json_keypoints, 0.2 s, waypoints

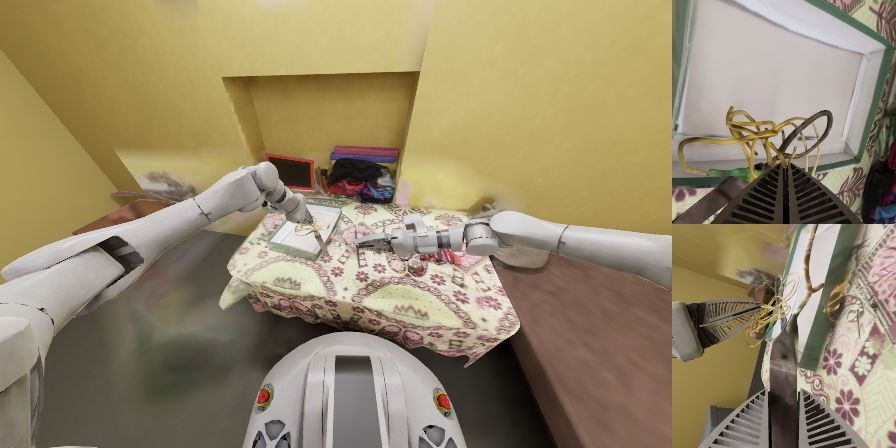R 520 -39 148, 28 89 -37, 17 -42 -89, 23. L 661 158 141, 52 -25 -82, 84 -3 54, 1. Base. Camera 46 26 617, 78 3 -62, 2 -100 -2
{"right": {"points": [485.8, -145.7, 192.1, 515.8, -30.1, 167.5, 523.3, -48.3, 129.0]}, "left": {"points": [598.4, 188.6, 239.4, 669.4, 158.1, 147.0, 652.0, 158.8, 135.8]}, "base": [0.0, 0.0, 0.000]}

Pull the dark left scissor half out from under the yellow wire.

{"right": {"points": [465.6, -146.0, 194.0, 502.5, -31.0, 179.7, 507.4, -43.9, 142.8]}, "left": {"points": [603.4, 171.5, 237.8, 674.2, 141.4, 145.2, 657.4, 142.0, 134.3]}}
